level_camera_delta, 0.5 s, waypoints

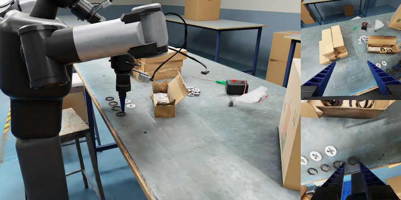R -109 409 936, 4 100 1, 12 1 -99, 45. L -167 180 1284, 80 59 11, 13 1 -99, 103. Camera 439, 0 38 93, 100 1 0

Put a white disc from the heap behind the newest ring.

R630448604524494468499
